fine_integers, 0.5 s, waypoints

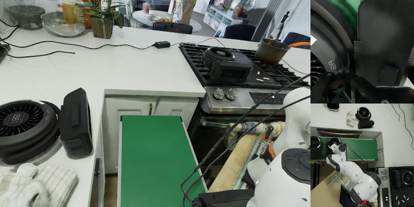R 10 441 -21, -20 15 -97, -66 -75 2, 77. Camera 180 637 486, 44 -64 -63, -74 -66 15
1002,44062,-2086,-28496,10795,3723,7716

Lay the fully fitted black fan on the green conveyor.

1056,44676,-2712,-28415,10592,3710,3708
